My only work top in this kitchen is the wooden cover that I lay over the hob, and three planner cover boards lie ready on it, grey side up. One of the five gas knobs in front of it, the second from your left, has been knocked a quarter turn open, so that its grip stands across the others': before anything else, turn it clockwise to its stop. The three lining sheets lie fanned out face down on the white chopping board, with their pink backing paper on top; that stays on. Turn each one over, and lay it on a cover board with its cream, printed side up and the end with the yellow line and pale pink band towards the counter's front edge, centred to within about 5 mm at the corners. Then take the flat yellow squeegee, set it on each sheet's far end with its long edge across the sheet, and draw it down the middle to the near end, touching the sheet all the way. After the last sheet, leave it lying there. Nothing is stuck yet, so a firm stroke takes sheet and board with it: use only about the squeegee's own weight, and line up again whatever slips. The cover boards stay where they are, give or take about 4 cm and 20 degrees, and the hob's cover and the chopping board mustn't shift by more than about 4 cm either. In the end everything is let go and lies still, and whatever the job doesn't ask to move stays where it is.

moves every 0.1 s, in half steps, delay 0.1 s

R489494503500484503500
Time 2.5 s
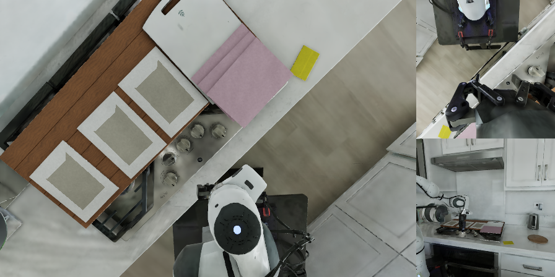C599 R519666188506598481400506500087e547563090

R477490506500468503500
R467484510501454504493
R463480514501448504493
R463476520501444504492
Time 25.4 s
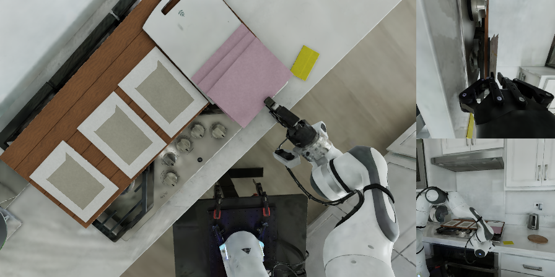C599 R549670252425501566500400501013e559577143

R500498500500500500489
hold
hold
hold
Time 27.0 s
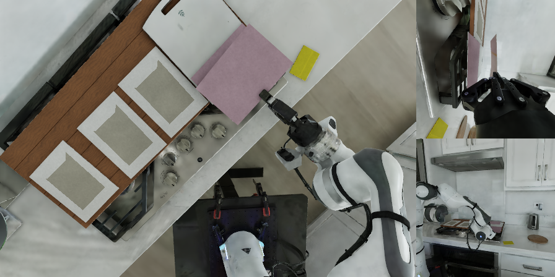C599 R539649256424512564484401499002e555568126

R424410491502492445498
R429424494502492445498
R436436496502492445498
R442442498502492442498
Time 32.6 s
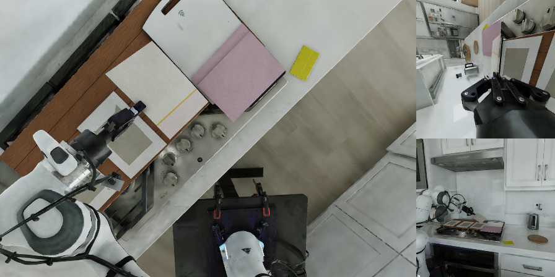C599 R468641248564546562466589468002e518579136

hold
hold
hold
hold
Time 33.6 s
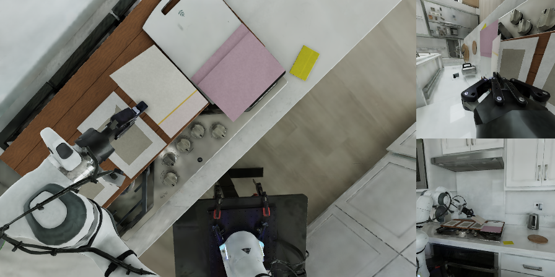C599 R468647248565546560469589466002e517581138

R497536497506496506499
R497534497506496506499
R497530497504496507499
R499530499504498507498
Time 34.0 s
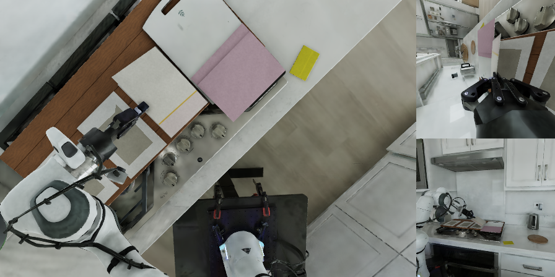C599 R468652248565546561469589466002e516581139

R500528500506498506499
R501530501506498506499
R501526501506498506498
R501520501506498506498
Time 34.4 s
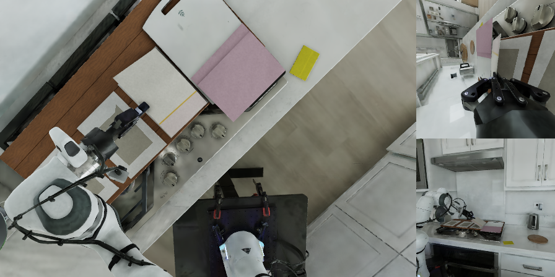C599 R467654247565546561469589466002e516582140

R503514500506498506498
R503510500504498507498
R503508500504498504499
R504502499
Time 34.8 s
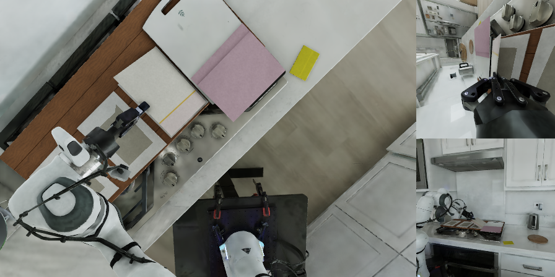C599 R467656248564547561468588466002e516582140

R506496497
R504496496
R504496496
R501496496
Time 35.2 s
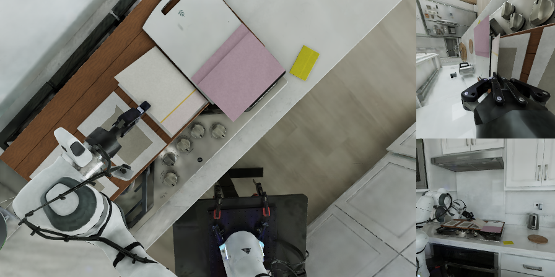C599 R467657248563546562467589467002e516582140

hold
hold
hold
hold
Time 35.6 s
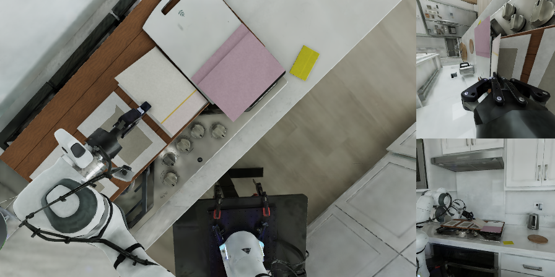C599 R468656248563546563467589468002e517581139

hold
R497502500499500501540
R497502500499500501540
R499502499499500501540
R500502500499500501540
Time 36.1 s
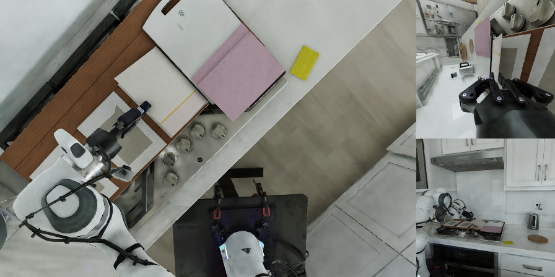C599 R468656248562546563467589468018e517581139

R500502500499502501540
R500502500500502500540
R500500500500502500540
R500500500500500500539
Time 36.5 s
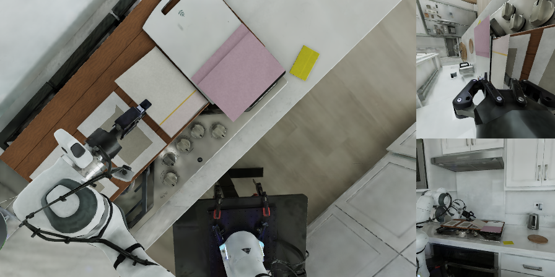C599 R468656248562546563467589467053e517581139

R500500500500500500531
R500500500500500500522
R500500500500500500513
R500500500500500500505
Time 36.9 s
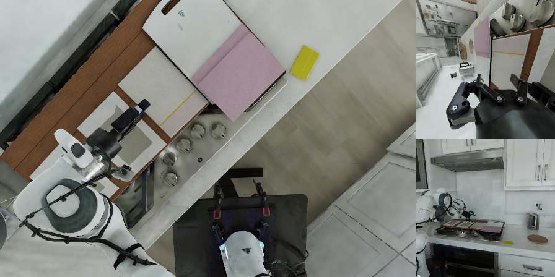C599 R468656248562547563467589467085e517581139

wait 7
R490474490
R482450482
R507438493500504508500
R540434506499508516500
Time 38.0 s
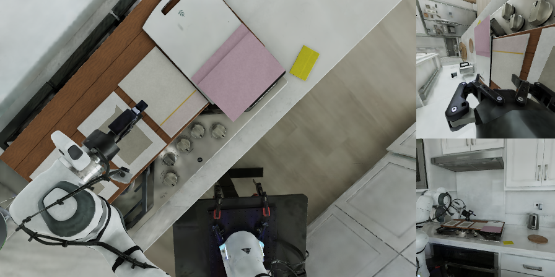C599 R466654247562547563465588468087e517580138

R551448514497508514500
R569474527496508521500
R581498530496508524500
R588512529496508527500
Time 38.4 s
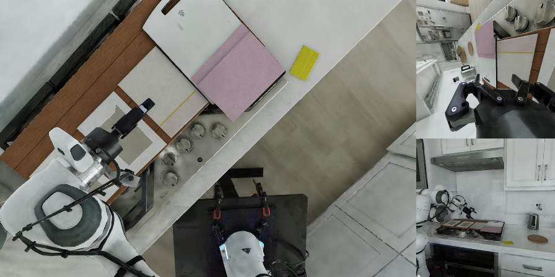C599 R472646249560553560454584471087e522576135

R595516524497510531500
R596516517500512534500
R588514509500510531500
R588516503500512534492
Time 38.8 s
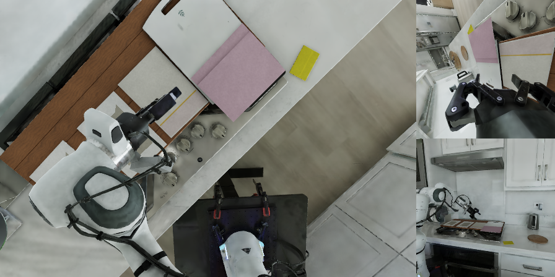C599 R484648255554563556441576472087e528573134

R588518500500514537492
R576516497500512531494
R581518496501512535493
R583520493501514538492
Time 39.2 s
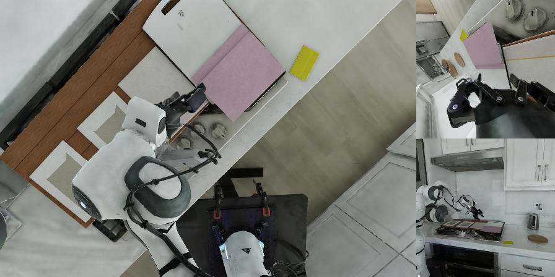C599 R498650258544574552424561477078e536570129

R565516489501510530495
R569516488500512531492
R569518485500514537492
R574518483497514542487
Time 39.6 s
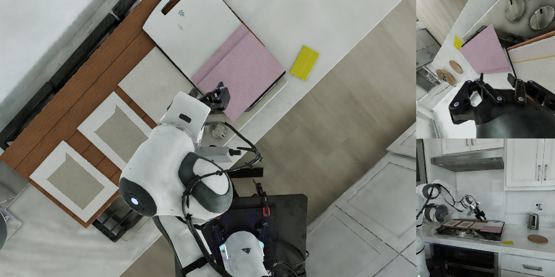C599 R509652259533581549412545485066e541567125

R582518483498514544493
R582514480498514544487
R576514478498514544493
R568512475498512544488
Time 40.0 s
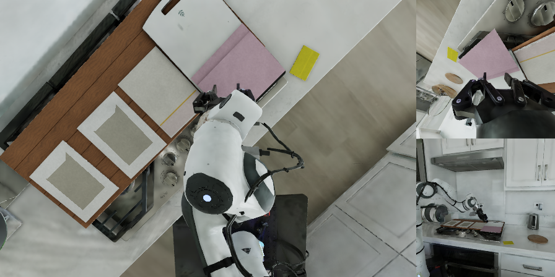C599 R519654259518587547403523494053e544566121

R561510473498512544493
R557508472498512544487
R557508472500512545492
R554506472500512545489
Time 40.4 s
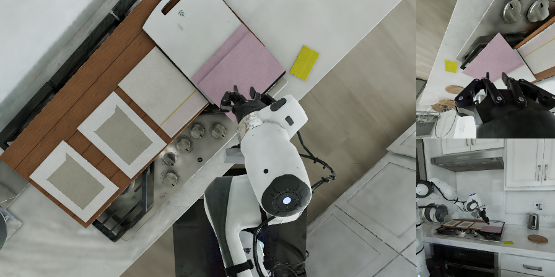C599 R531654258496589546400493506036e547564116

R552504473498512544494
R551500472500512542493
R548498472500510542500
R545498469498510544500
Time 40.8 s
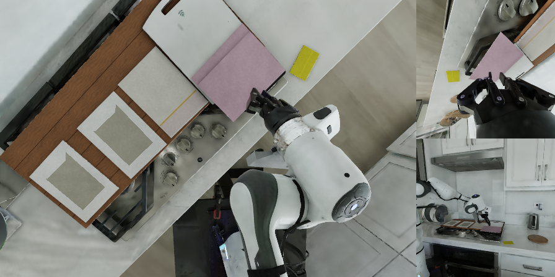C599 R540653256478585549407466517025e549564113

R544494468497508545500
R545490466497508548500
R545488466497508548500
R548484466498508549500
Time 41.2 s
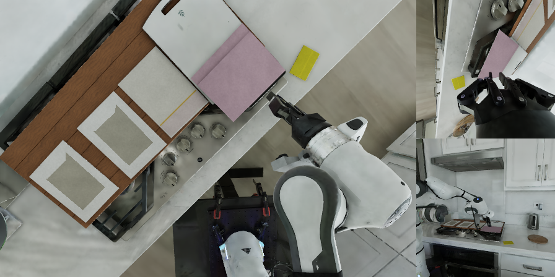C599 R550652253463577552421444526024e552564111

R548484466500508548500
R547484468500506545500
R543486469501506541500
R531490472501504535500
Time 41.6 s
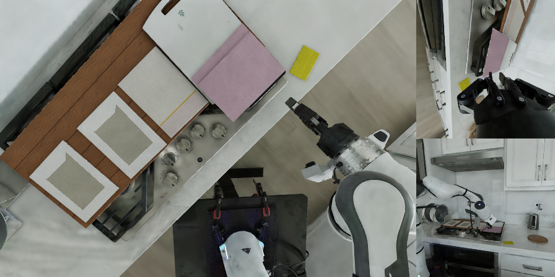C599 R559649250451567556439428532024e554563109

R523494475500500528500
R513498476500498523500
R509502480500496517500
R504504484500496514500
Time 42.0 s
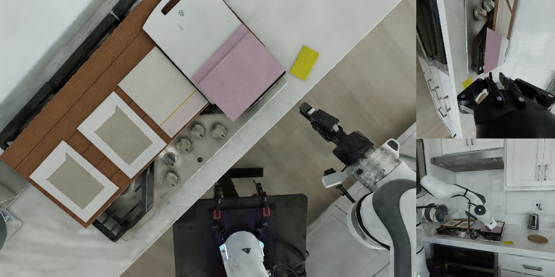C599 R567647247443557560455418535024e556563108

R503506486501496513500
R503506486501496513500
R503508486500496511500
R503508486501494510500
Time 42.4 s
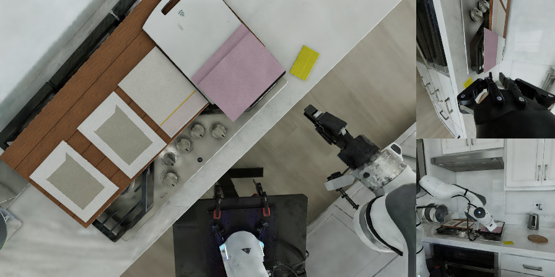C599 R569646245441553561462415536024e557564108

R497510489501494507500
R493510493501492504500
R489512494501492501500
R487512496500492500500
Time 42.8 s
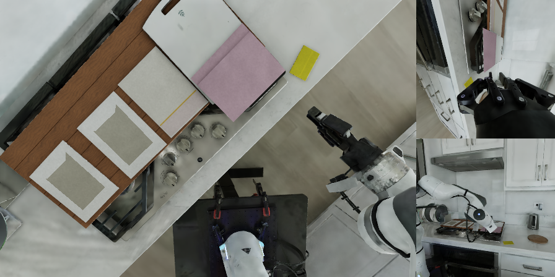C599 R571645244440550562465414537024e557564108

R487512496500492500500
R487512496500492500500
R490512496500492500500
R494510497
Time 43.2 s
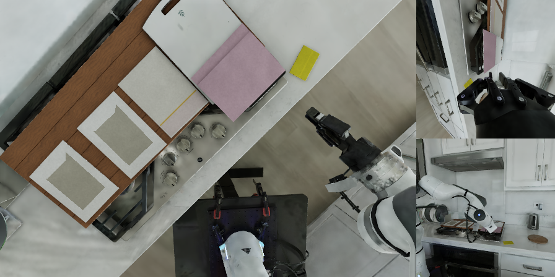C599 R570646244439550561465413536024e558564108

R497506500
hold
R500496503
R500496503
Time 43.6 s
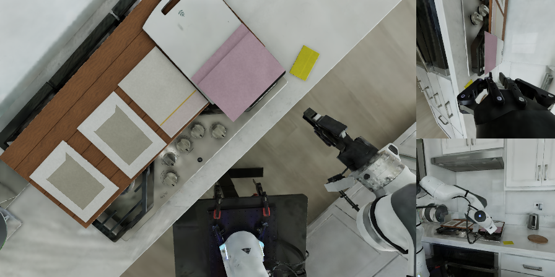C599 R569648244438550560464413535024e558564109

R501496501
R503496503
R501496501
hold
hold
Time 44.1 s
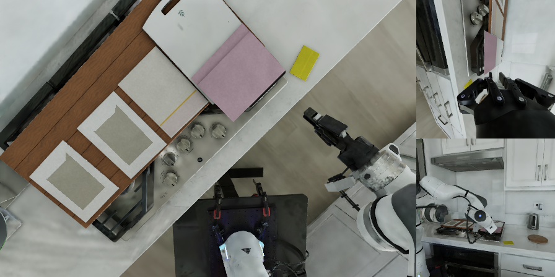C599 R569647244438550560464413535024e558564109

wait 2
R477520503507508504500
R456540507516516507500
R452550505517520509500
R442568501518524507500
